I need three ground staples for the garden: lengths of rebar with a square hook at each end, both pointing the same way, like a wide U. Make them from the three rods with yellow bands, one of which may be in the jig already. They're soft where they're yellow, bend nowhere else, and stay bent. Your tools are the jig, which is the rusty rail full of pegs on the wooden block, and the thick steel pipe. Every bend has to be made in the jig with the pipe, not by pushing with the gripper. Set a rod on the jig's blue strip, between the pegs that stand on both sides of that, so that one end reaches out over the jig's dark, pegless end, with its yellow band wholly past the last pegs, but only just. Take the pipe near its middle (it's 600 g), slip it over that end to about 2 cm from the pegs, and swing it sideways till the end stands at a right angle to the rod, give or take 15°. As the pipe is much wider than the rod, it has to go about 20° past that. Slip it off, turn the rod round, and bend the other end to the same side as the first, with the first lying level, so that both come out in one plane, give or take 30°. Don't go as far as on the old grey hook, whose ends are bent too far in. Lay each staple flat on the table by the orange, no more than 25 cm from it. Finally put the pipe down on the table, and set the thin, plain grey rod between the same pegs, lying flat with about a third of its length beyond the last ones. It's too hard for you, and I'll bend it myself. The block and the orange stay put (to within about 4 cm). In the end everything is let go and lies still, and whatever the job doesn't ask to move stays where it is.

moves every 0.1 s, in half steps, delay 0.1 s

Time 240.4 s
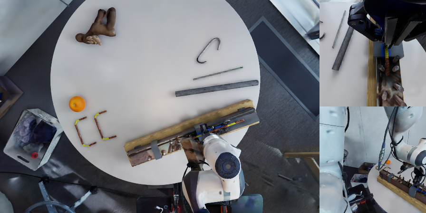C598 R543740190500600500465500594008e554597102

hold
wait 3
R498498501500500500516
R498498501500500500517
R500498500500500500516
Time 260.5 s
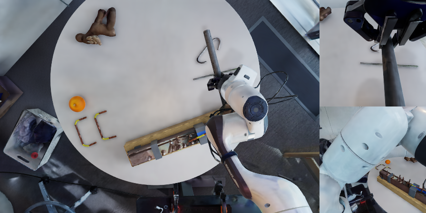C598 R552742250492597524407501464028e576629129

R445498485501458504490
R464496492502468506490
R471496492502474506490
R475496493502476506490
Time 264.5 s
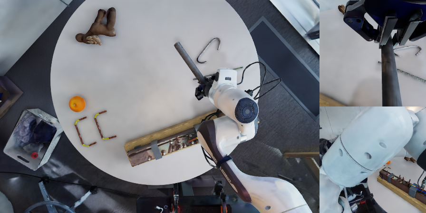C598 R541742245482596521422499438028e578629129

R501496498
R501496498
R501496498
R499498511502506499490
R497498524504512501490
R498500542504516501490
R501498560505520503490
R504498572505522503490
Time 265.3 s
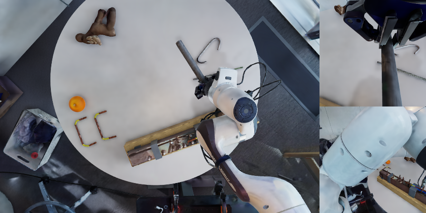C598 R541742248485596522418500443028e576630130

R505504580505522503490
R510510583503524503490
R516516583501526502490
R526518582501532502490
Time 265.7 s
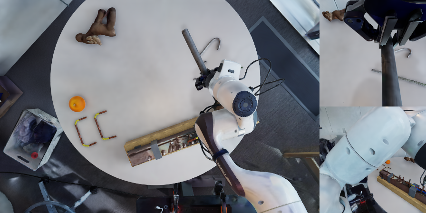C598 R543739256487596525411501454028e572633132

R534518582501534502490
R537520577501538502490
R540522572501538502490
R532534547501544502490
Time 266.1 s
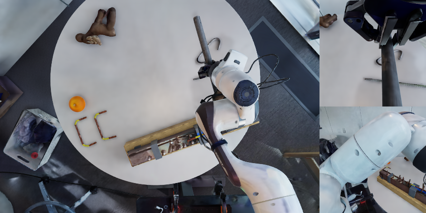C598 R548738265492596527404501471028e569638135

R526546524501548502490
R521556500499552502490
R517558489501552502490
R516558483502552501490
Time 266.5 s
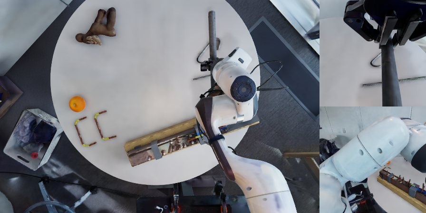C598 R551742267499596528400500496028e565641137

R515558475502552501490
R518556468502554499490
R518550461501554498490
R519542457499552498490
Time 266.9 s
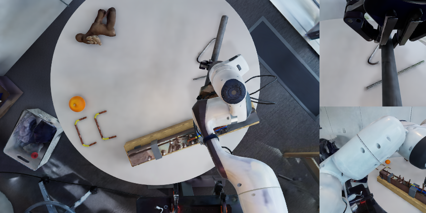C598 R553749263507596527404499529028e561640137

R519536453499552498490
R520530448499552498490
R520526446499552498490
R519522442499550498490
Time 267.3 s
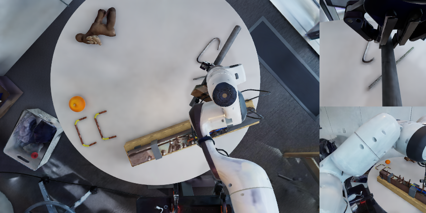C598 R555751259515596525414500552028e557638137

R518520441500550500490
R519522436498550501490
R518524434498550499490
R518528434496550499490
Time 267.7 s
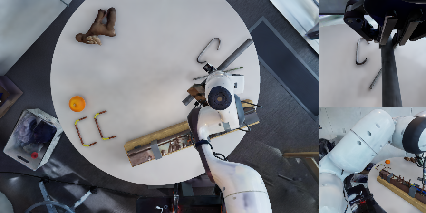C598 R558752253521595522432498573028e553634135

R518530432496552499490
R516534433493552498490
R516536433493550498490
R516538435493550498490
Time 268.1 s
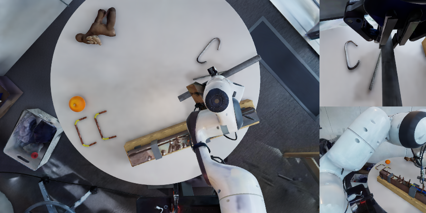C598 R561754247525596515456497590028e550632134

R517540437493550498490
R515552439493546498490
R513562444493540498490
R510556455493526498490
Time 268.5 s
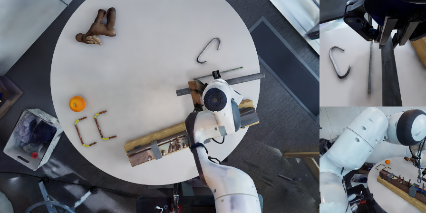C598 R563758240528596508483497598028e547632134

R506562469493512498490
R504566478493504498490
R504568484493500498490
R502564487493498498490
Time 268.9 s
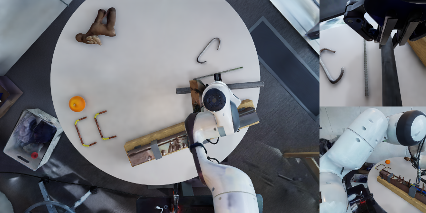C598 R563762237528596505488498599028e547633135

R502560493495496497490
R501558498497496497490
R501554502
R499556504498494499490
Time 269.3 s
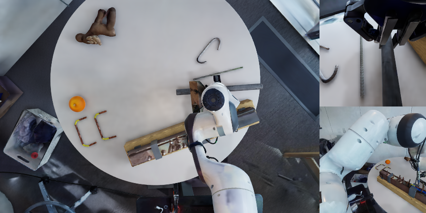C598 R563765236528596504489499599028e547635135

R500556506498494499490
R502554506498494499490
R502550506498494499490
R501546504
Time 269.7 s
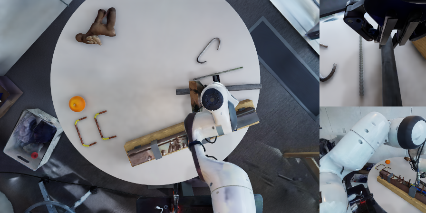C598 R563768236528596504489499599028e546637136

R501542504
R501538504
R501538504
R501538502
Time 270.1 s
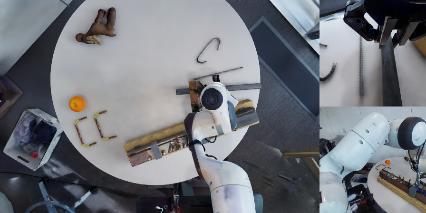C598 R563768236528596504489499599028e546638136

R502536501
R501526504
R503512503
R503500503
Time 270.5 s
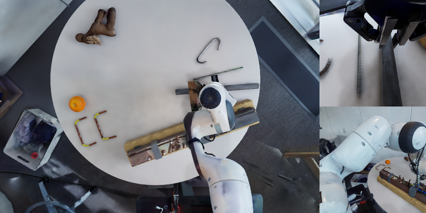C598 R563773236528596503488500599028e546641138

R503494503
R504496499
R503496497
R503498495
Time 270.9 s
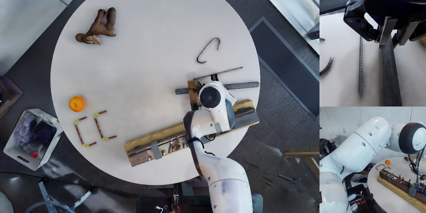C598 R563773237529596504486500599028e546641138

R503498495
R501498496
R499498496
R496498495
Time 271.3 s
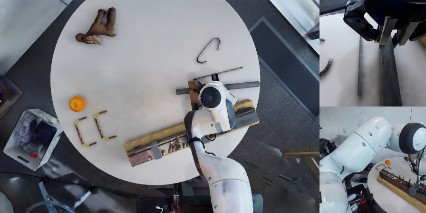C598 R564773237529596504486500599028e546641138

R496498495
R496498495
R496498495
R499498496
R501498496
R501498496
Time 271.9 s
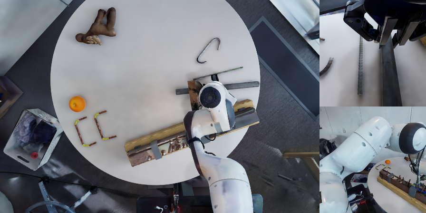C598 R563773237529596504486500599028e546641138

R501498496
R501498496
R499498496
R499498496500500500517
R499496496500500500517
R499496498500502500517
R500500494500502500510
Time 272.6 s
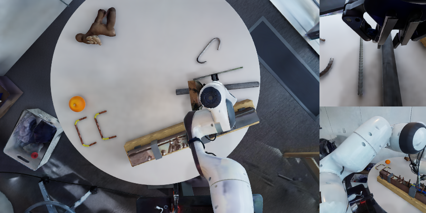C598 R563771238529596505486499599044e547641138

R501512489
R501520489
R498518494
R498512501
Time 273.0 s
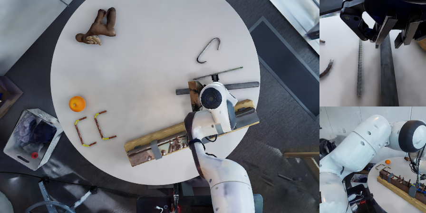C598 R564771236529596503486501599045e547640137

R498508507
R498508507
R498508509
R498488509
R496466509
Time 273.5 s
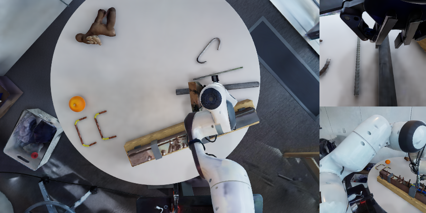C598 R564772235529596503487501599045e547639137

R496420509
R497380505
R499344488498494507500
R499326469494488514500
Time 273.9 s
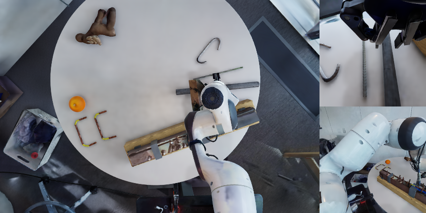C598 R564761239529596506487498599045e548633134

R501326431490480524500
R503332403487476533500
R504350380485474536500
R503364370487474535500
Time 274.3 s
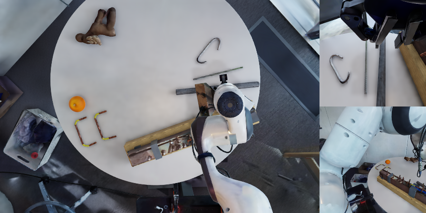C598 R565734232515599504477499597045e553616123

R499388375488476531500
R495406385489478526500
R493430406492482521500
R493448425494486516500
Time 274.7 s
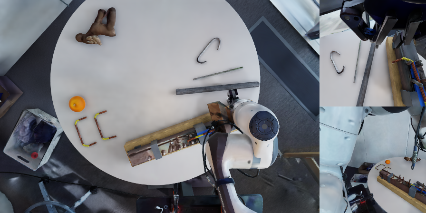C598 R566721220504600501469500595045e558604112

R493468448495490512500
R491482463496492509500
R492490473498494507500
R494492479498496507500
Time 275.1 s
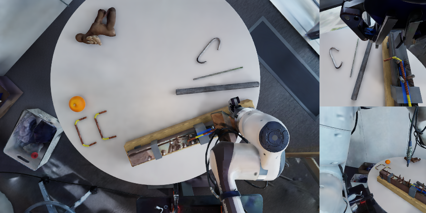C598 R565719216502600500467500594045e558601108

R497490482498496507500
R497488484498496507500
R498488486
R499490488
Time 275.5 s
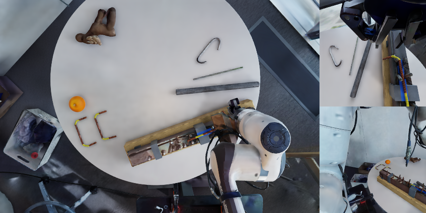C598 R565718215500600500466500594045e559600107

R498496492
hold
hold
hold
